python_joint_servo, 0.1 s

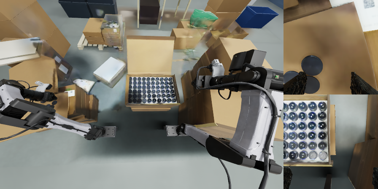R joints -13 78 98 -85 -7 -11, 273 -353 334, 43 3 -90, -1 -100 -4, 94. L joints 57 126 115 -70 3 57, 255 697 139, 12 9 -99, -1 -100 -9, 53. Camera 57 -1 752, 34 -1 -94, -2 -100 1
right.servo_j([-0.235, 1.359, 1.714, -1.490, -0.121, -0.197])
right.gripper.move(0.094)
left.servo_j([1.000, 2.205, 2.011, -1.229, 0.049, 1.003])
left.gripper.move(0.053)

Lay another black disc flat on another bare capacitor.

left.servo_j([1.054, 2.308, 2.140, -1.310, 0.064, 1.038])
left.gripper.move(0.054)
